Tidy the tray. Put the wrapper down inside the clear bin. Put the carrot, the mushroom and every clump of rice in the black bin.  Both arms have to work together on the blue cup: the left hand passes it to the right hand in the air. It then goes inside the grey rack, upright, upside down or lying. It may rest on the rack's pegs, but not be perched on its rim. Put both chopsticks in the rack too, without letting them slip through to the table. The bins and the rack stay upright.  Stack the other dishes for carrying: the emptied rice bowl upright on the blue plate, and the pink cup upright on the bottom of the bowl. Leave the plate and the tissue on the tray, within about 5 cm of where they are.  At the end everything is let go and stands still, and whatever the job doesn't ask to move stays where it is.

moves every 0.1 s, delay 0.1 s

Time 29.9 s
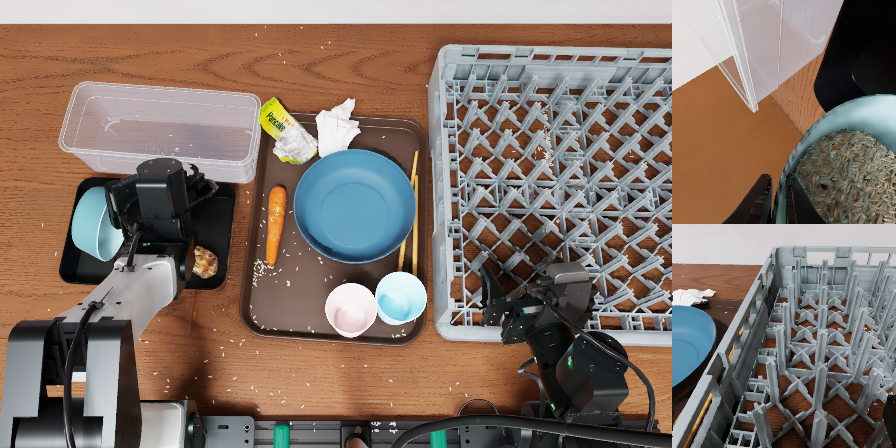C570 R561686300488530595599504511098 L412697335429541557496579438006

L502496492499496517494
L502498492498496516494
L503499491497496516494
L503500492496496515494
L501500492495497512494
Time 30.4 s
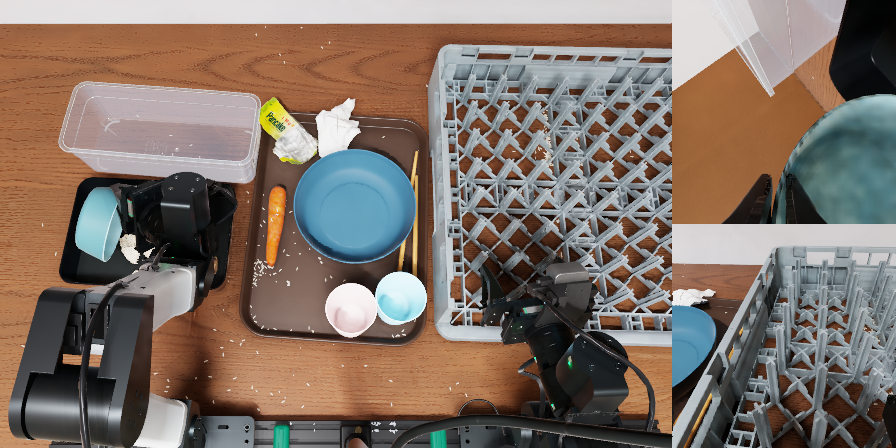C570 R561686300488530595599504511098 L414696334423526558483580442006

L499500493495497508494
L498499495496497505494
L499499497498498504494
L500499497498498503494
L500499498498499503494
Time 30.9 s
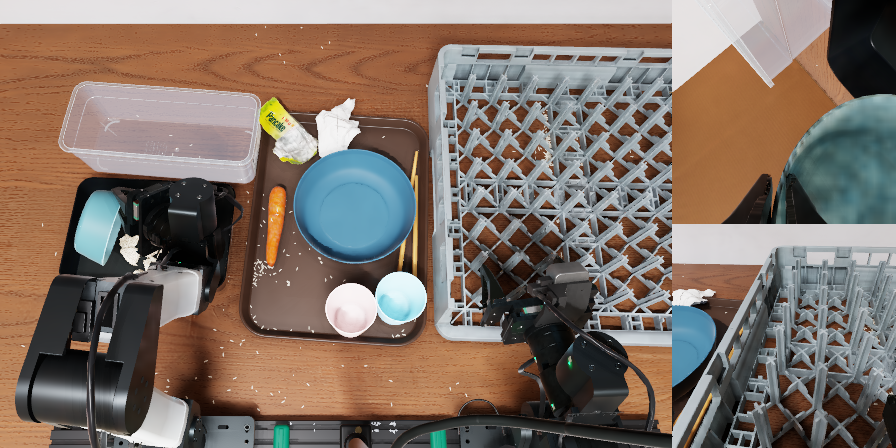C570 R561686300488530595599504511098 L414696333421523556480578440006

L500499498498499502494
L500500498498499502494
L500500498
L500500498
L500500498
L500500498
L500500498
L500500498
hold
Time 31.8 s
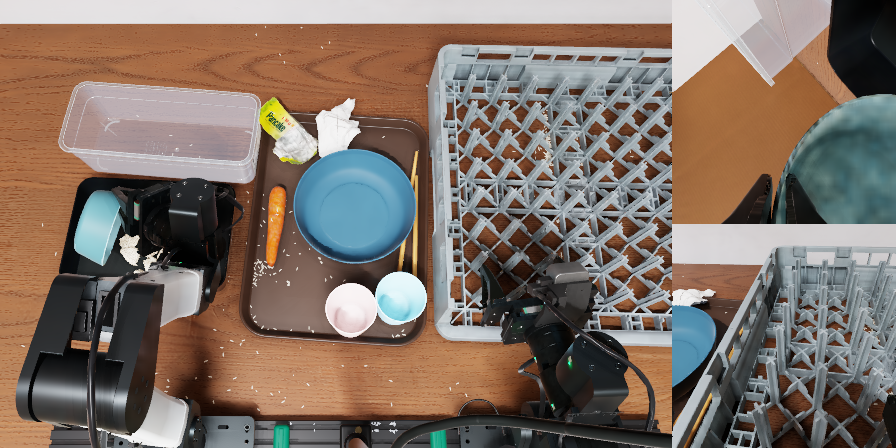C570 R561686300488530595599504511098 L414696333420523556479577439006

hold
hold
hold
hold
L502490500
L503480500500500498494
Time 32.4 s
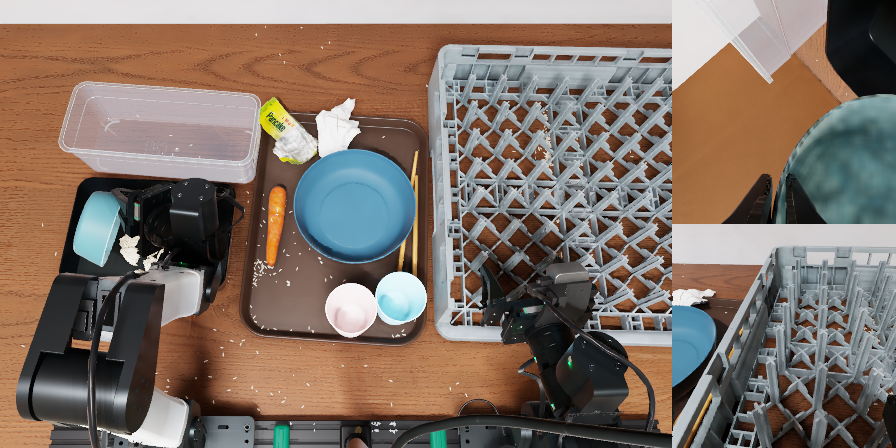C570 R561686300488530595599504511098 L414698331420525554478571434006

L514468505502500490494
L526456513507499482494
L536457520513499475494
L540466522516498470494
L541479520514497467494
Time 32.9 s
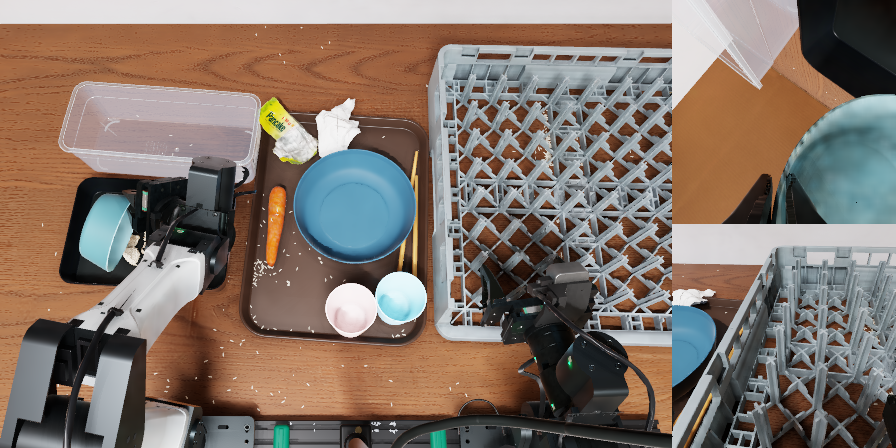C570 R561686300488530595599504511098 L424690331425545548489563423006

L542485519512496466494
L544490519510496465494
L546495518507497465494
L547498517504498466494
L548498516502498466494
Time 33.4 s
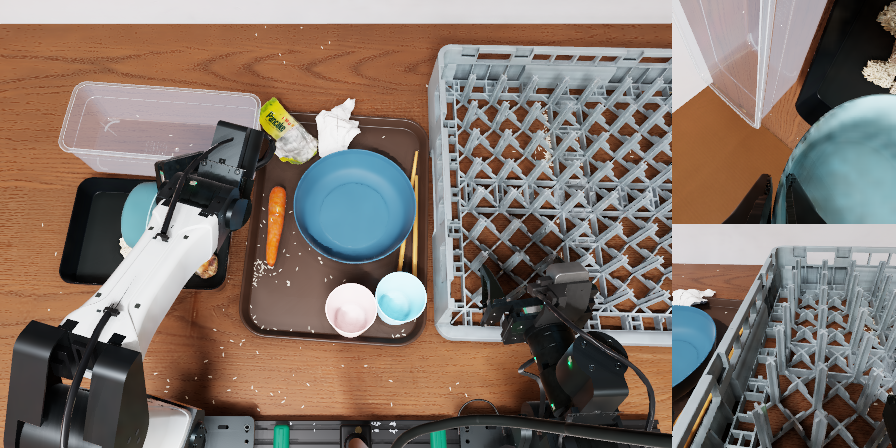C570 R561686300488530595599504511098 L439688334444569546513563423006

L548499515500498466494
L549498514499498467494
L550498513499499467494
L551497512498499467494
L551497511497500467494
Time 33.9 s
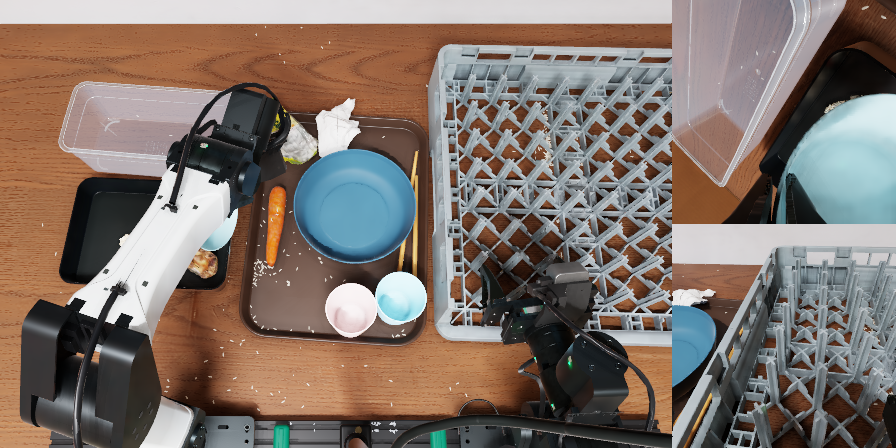C570 R561686300488530595599504511098 L454689338469586541534550420006

L552496511496500467494
L552496510495500467494
L553495509495500467494
L553494508495500466494
L553493507494500467494
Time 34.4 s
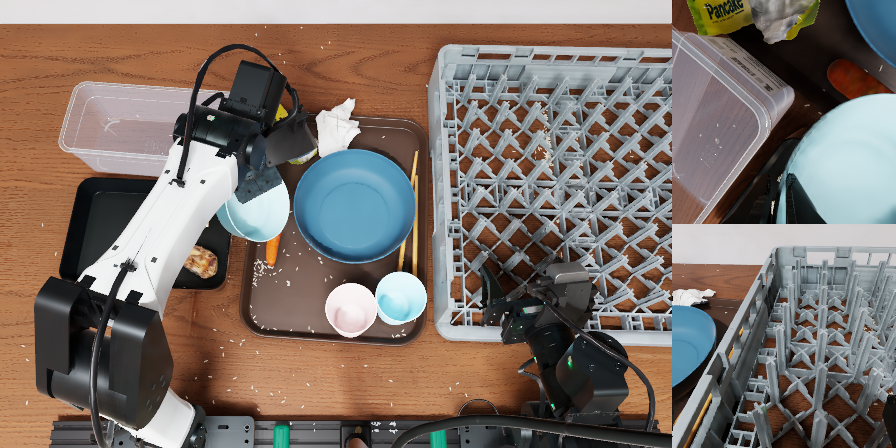C570 R561686300488530595599504511098 L468690340496594534546532417006

L553492507494500467494
L553490508494500466494
L553489508494501466494
L553488509494501466494
L553491509493501466494
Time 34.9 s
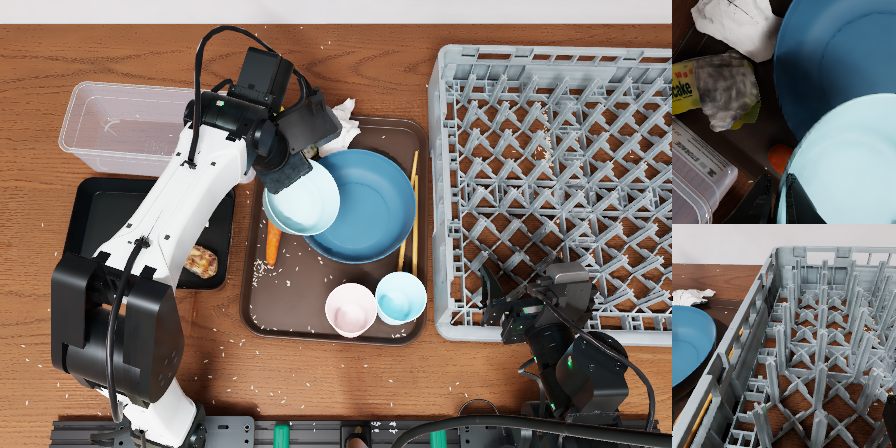C570 R561686300488530595599504511098 L486692343531592526553506415006

L552493508493501466494
L547504506493501469494
L542514502492501472494
L533522494490502478494
L523530490490502484494
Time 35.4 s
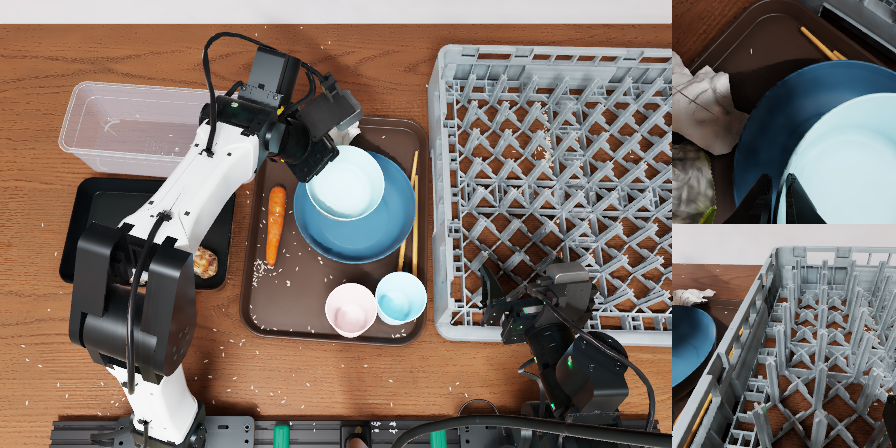C570 R561686300488530595599504511098 L499698347555580523553489416006

L516530492493502488494
L511528493495501491494
L509522494496501493494
L508517494496501494494
L508512496497502494494
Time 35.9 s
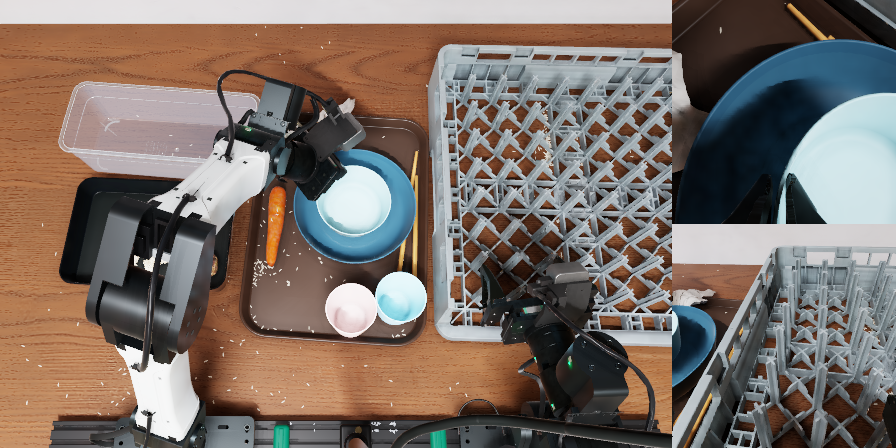C570 R561686300488530595599504511098 L501710346559578520552483416006

L508511496497502494494
L507510496498502494494
L507505496498502494494
L507503496498502494494
L508503498498502494494
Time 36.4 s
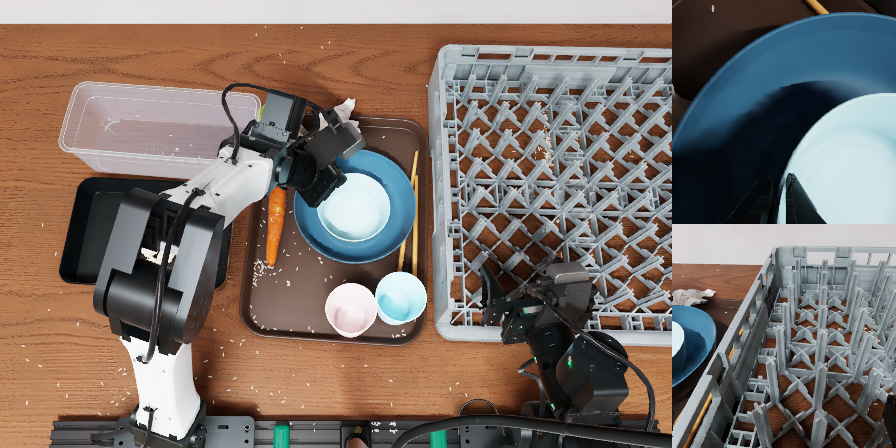C570 R561686300488530595599504511098 L501716346559578520552482416006

L507504497498501494494
L507506497498501494494
L505507496497501495494
L504507496497501496494
L503506496497501497494
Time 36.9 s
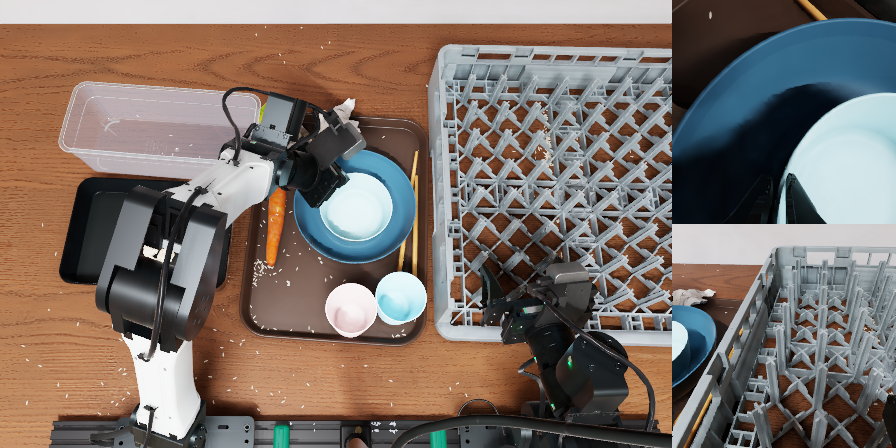C570 R561686300488530595599504511098 L502716346561576520551482416006

L503506495497501498494
L503506496497501498494
L503506496497501498494
L503506496497501498494
L503506496497501498494
L503506496497501498494
L502505496498501498494
L501504497
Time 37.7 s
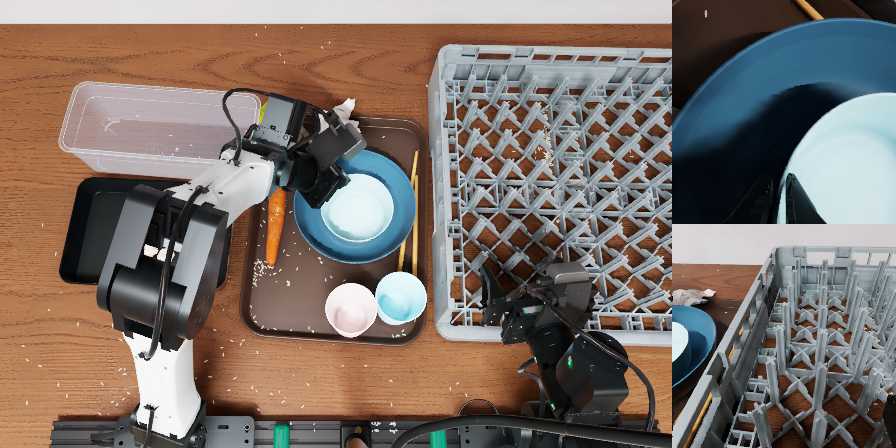C570 R561686300488530595599504511098 L503717346562576519551480416006

L501504497
L501504497
L500504497498501499514
L500504497498501499509
L501504498499501499506
L501496499
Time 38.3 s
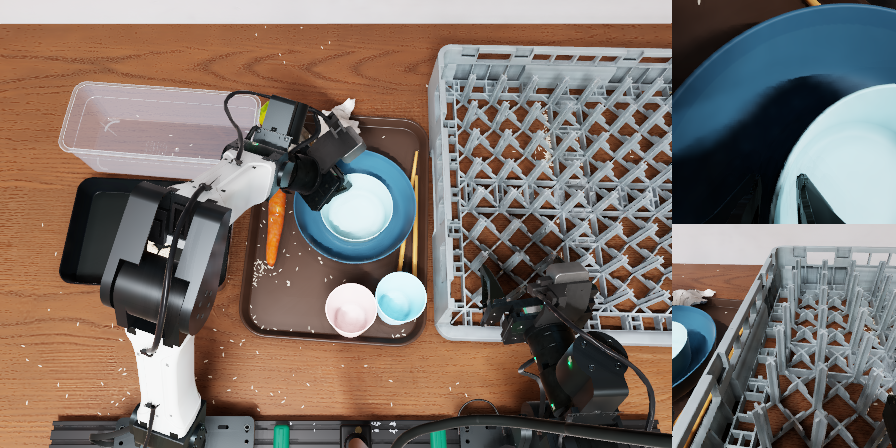C570 R561686300488530595599504511098 L503719345562577517551478417015

L501494500
L501494500
L501494500
L501494500501501498513
L501494500501501498513
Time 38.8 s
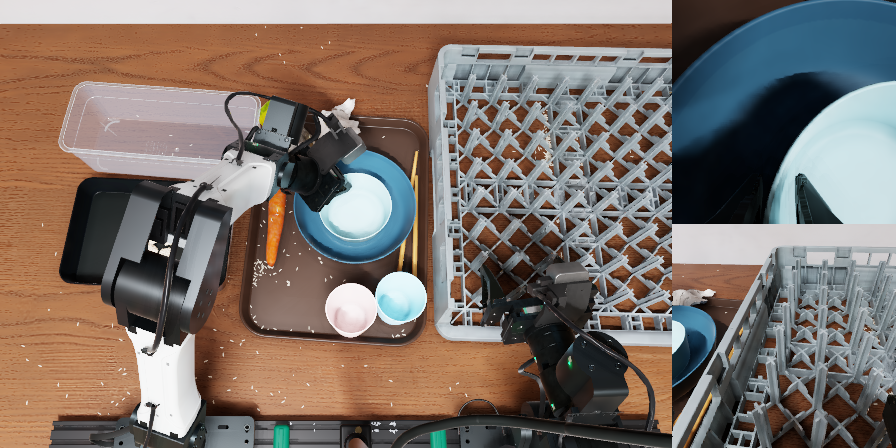C570 R561686300488530595599504511098 L503719345562576517550478416024

L501494501501500499507
L500494501
L500494501
L500494501
L499484503
L498473505
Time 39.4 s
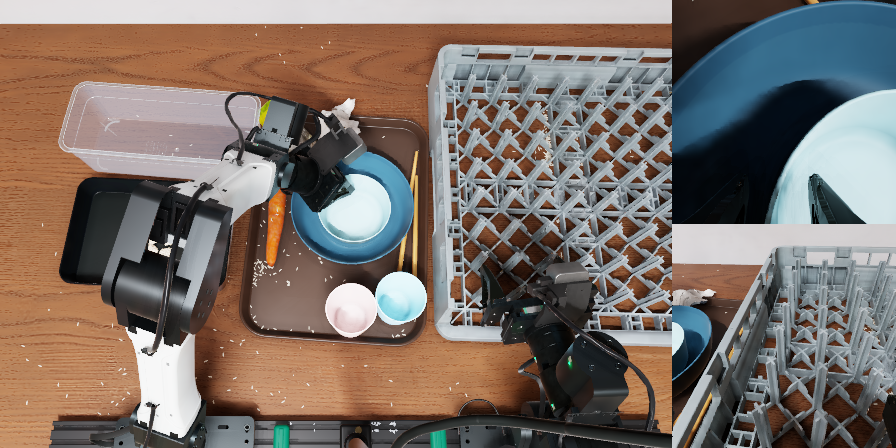C570 R561686300488530595599504511098 L503719344562576516550477417028

L496450511
L496425522507500497500
L500429525511501496500
L499428509512503499500
L498435487509505504500
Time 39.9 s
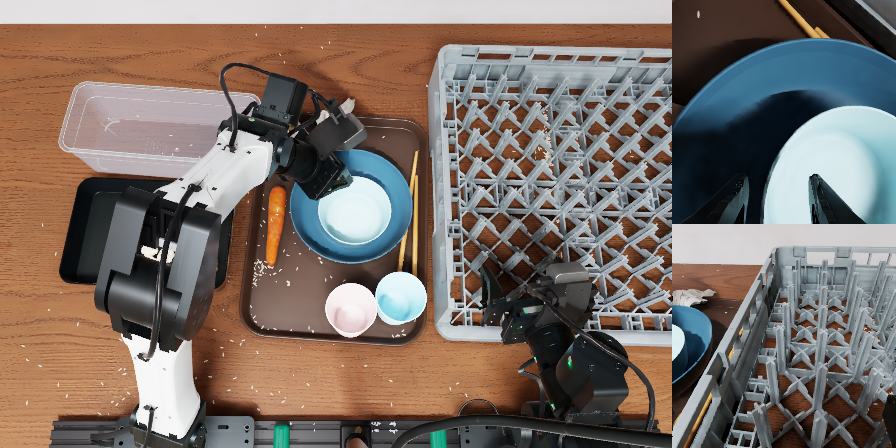C570 R561686300488530595599504511098 L502707344560579511550474418028

L499447475509507508500
L503457475512508509500
L504471469510508510500
L500483474507505509500
L497488472506504510500
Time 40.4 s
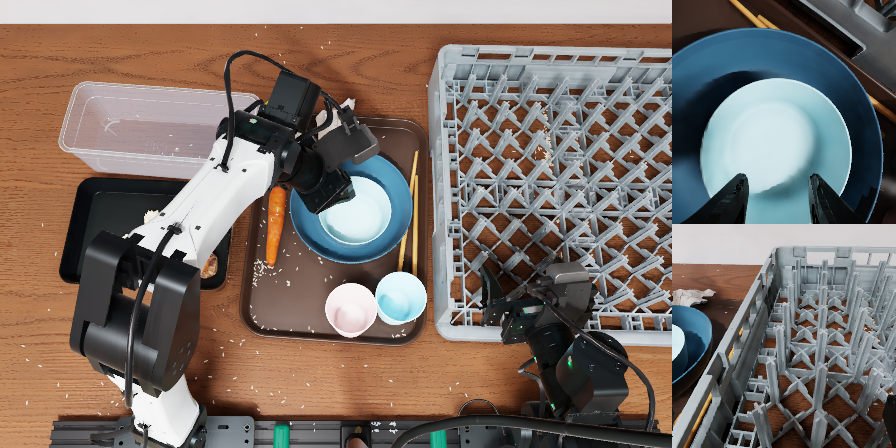C570 R561686300488530595599504511098 L502697330551586507544481412028

L496488469506505511500
L497487462505506512500
L498485473506504508500
L497486473506504509540
L496488469505504510540
